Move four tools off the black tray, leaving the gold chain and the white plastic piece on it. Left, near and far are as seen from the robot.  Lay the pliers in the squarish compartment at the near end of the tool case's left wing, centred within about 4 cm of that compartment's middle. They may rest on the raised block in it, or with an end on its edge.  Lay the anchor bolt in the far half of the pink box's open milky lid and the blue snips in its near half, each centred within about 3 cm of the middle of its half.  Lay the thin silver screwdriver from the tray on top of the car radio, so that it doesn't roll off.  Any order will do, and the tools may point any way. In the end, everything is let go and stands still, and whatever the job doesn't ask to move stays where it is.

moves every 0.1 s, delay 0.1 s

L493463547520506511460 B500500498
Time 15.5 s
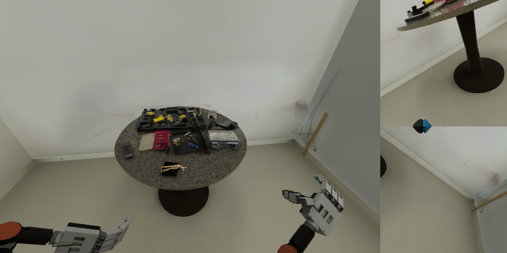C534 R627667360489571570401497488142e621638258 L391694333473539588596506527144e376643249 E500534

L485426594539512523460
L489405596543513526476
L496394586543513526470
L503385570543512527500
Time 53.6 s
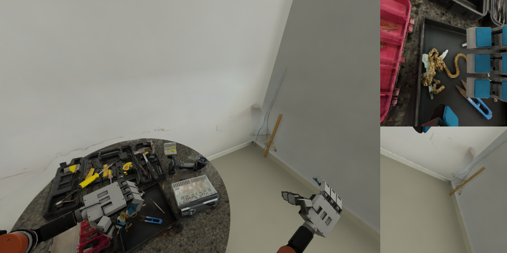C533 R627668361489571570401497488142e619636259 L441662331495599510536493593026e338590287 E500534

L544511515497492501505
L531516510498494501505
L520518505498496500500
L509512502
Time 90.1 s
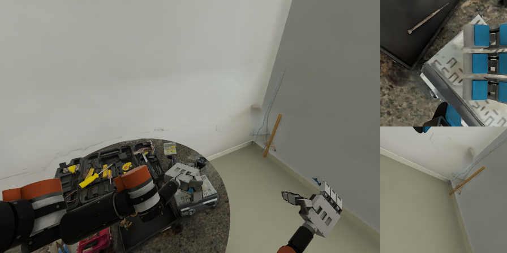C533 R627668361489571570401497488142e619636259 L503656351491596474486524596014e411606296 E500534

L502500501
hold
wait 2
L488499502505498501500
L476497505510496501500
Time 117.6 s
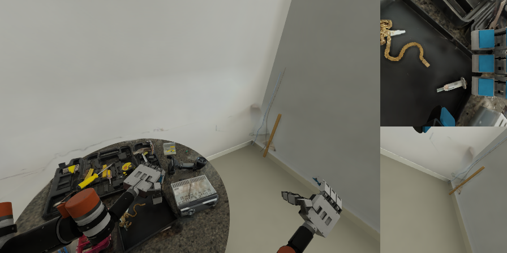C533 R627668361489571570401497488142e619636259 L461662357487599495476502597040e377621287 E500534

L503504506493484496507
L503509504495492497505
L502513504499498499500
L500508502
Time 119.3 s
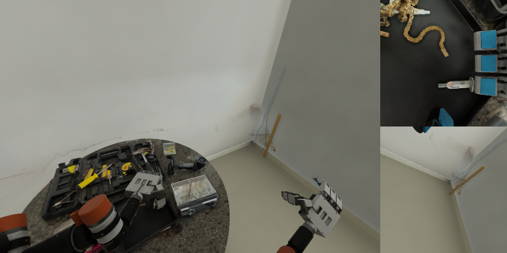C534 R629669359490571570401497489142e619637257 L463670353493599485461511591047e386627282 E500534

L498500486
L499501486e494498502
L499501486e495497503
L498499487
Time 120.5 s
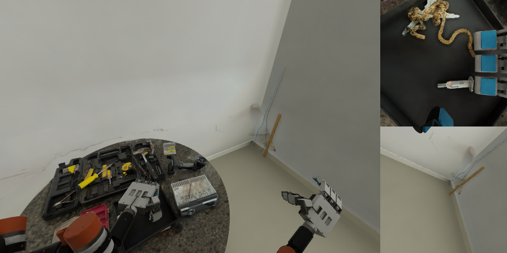C534 R629669359490571570401497489142e619637257 L461670341493599485461511591047e382627281 E500534

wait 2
L500496502
L500491503
L500494502501507499500
L499499501501514499500
L496500501502516500500e466476520
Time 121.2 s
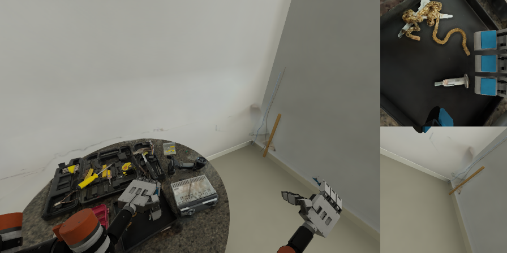C534 R629669359490571570401497489142e619637257 L462668341493599486469511594047e378625283 E500534

L496499502502517500500e467472521
L495500502502517501500
L495500502502516500500
L496500502502517500500
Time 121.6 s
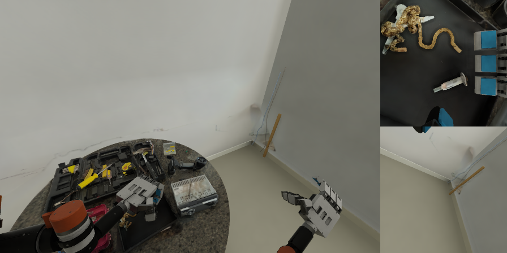C534 R629669359490571570401497489142e619637257 L461668341491599491495509599047e365615290 E500534

L496500502502517501500e479473512
L496501501502517501500e483474511
L496501502502517500500
L497501502501517500500
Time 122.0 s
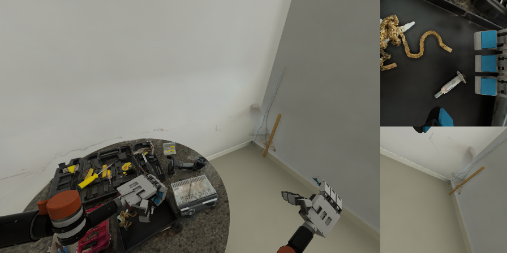C533 R627668361489571570401497488142e619636259 L459667341490599496521506598048e356604293 E500534

L497501502501516500500
L497501502502515500500
L496502502502514500500
L497506502501507500500
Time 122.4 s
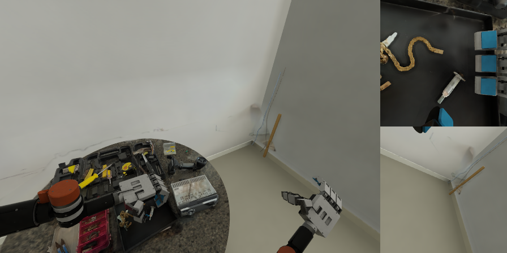C533 R627668361489571570401497488142e619636259 L458667342489599501545504589048e352600294 E500534

L498511502
L500513499
L500513499
L494507500499502500500
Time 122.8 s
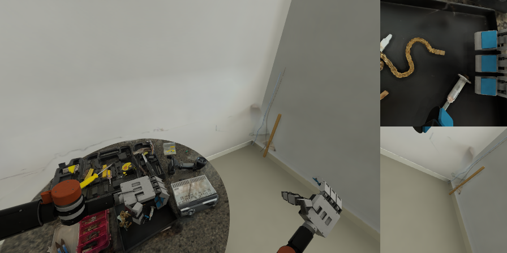C533 R627668361489571570401497488142e619636259 L458672342489599502548503588048e353604292 E500534

L489502500499504500500
L486500501500504501500
L486501501500504501500
L487500500500504500500
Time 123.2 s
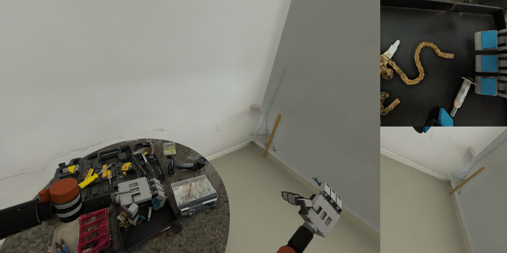C533 R627668361489571570401497488142e619636259 L453673342489599502553505585048e351604290 E500534

L488500499500504500500
L488500500500504501500
L488500500500504501500
L494500500
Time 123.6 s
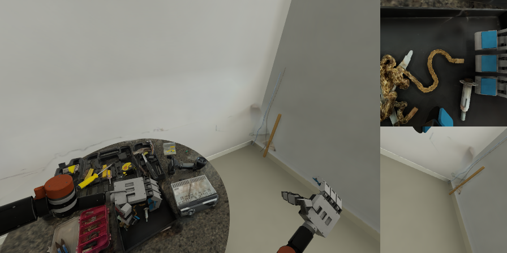C533 R627668361489571570401497488142e619636259 L448673341488599502559505581048e348603289 E500534

hold
hold
hold
L502500501501505500494
L505500503502509499494
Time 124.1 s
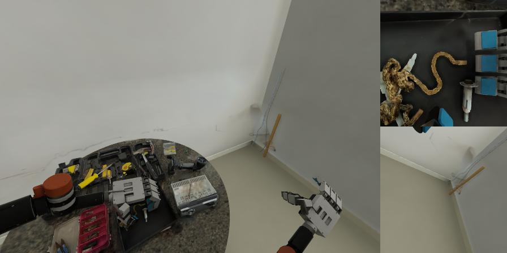C533 R627668361489571570401497488142e619636259 L447673341488599503561505579047e348603289 E500534

L506500504503510499493
L506501503503510500495
L506502504502510499494
L506503504502511499500
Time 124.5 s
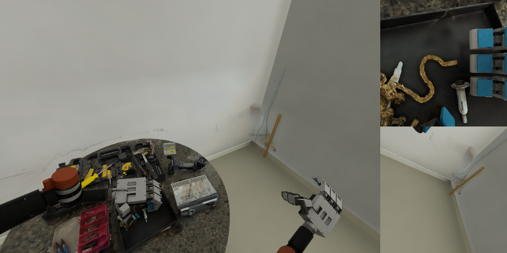C533 R627668361489571570401497488142e619636259 L449674342490599509573501569034e354605292 E500534

L507503504503510499500
L507502503503510499500
L504501502501506500500
L502499502
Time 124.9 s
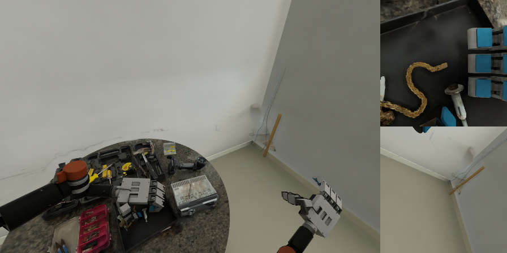C533 R627668361489571570401497488142e619636259 L452675344492599514582498557029e362606295 E500534

hold
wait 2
L501501498
L502502496
L501502498500499499494
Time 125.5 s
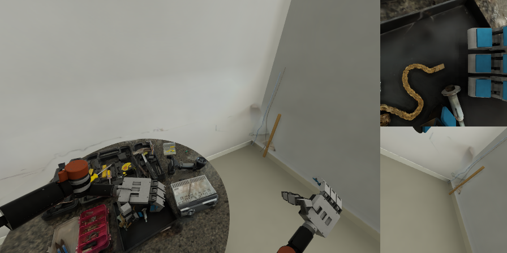C534 R629669359490571570401497489142e619637257 L453677343493599514583498555029e364607297 E500534

L500501500500499499494
L499502500500500500494
L500503500500500500494
L500503500500500500494
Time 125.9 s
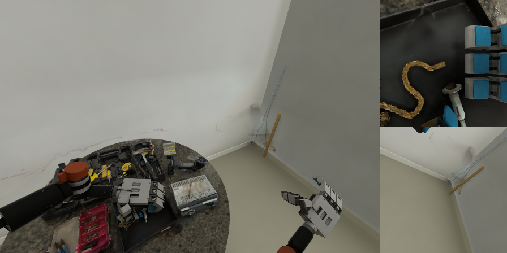C534 R629669359490571570401497489142e619637257 L453677343493599514583498556017e364608296 E500534

L500503500500500500494
L500502500
L500502500
L500501500500500500492
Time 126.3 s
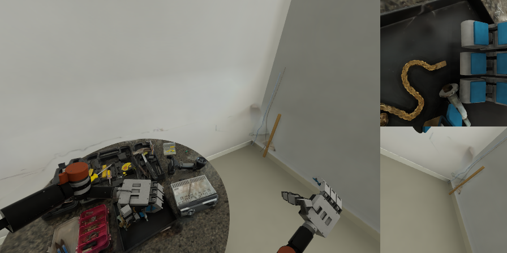C534 R629669359490571570401497489142e619637257 L453678343494599514583498556008e364609296 E500534

L500501500500500500492
hold
hold
hold
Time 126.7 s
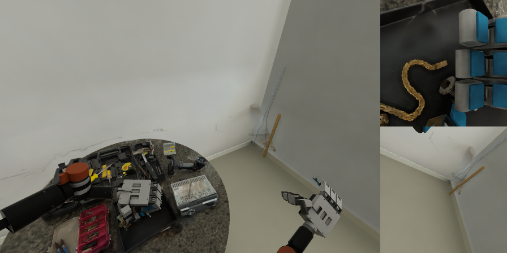C534 R629669359490571570401497489142e619637257 L453679343493599514583498556000e365609296 E500534

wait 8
L500495500500500500514
L500491500500500500509
L499489502500494501516
L498488505499487501511
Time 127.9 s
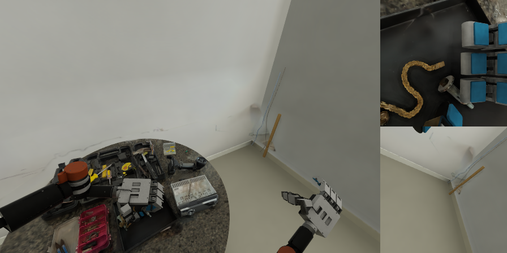C534 R629669359490571570401497489142e619637257 L454676343493599514582498558011e363608296 E500534

L497493504499486500521
L497497503499487500517
L497501503499486500507
L498504504499486500500
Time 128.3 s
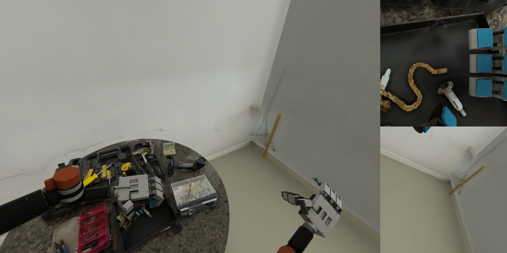C534 R629669359490571570401497489142e619637257 L453673346490599510567499574032e354607292 E500534

L499503501499493500500
hold
hold
hold
